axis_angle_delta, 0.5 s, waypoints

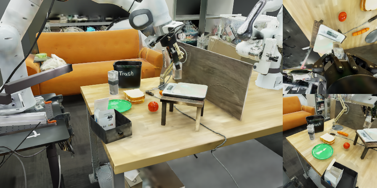R 722 -286 269, 33 -11 -94, 34 94 0, 38. Camera 103 -1239 576, 38 84 -38, 91 -41 0

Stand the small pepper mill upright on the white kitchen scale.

position: 2.7 -6.2 -0.7; rotation: -0.53 0.73 0.44 0.9; gripper: 2.0
